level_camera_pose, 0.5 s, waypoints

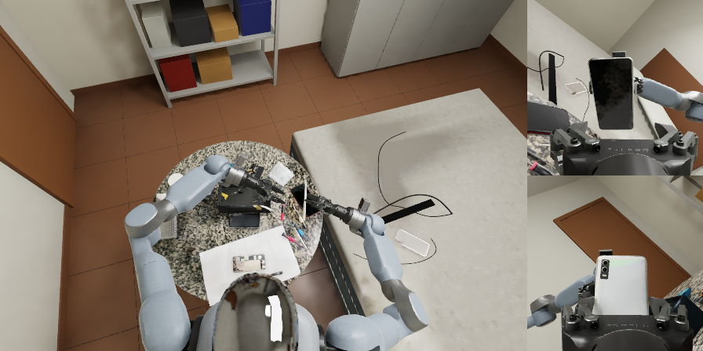R 171 1060 501, -92 -20 34, 10 71 69, 75. L 83 1054 495, 90 30 -32, -4 -66 -75, 94. Camera 1235, 0 87 49, 100 0 0
R543765375408480534510571569075 L521764374590530468496434425094

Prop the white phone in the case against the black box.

R538762376409475533506571570059 L524764374590528467496431428095
